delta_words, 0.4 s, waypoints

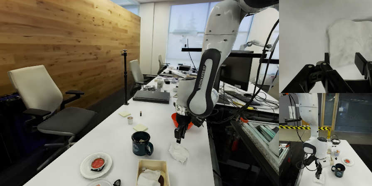R 234 488 623, 1 100 1, -63 1 -77, 49. Camera 564, 0 33 94, 100 -1 0

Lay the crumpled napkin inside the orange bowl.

R right 8 down 62 away 1 ccw 3 tipleft 1 open 1
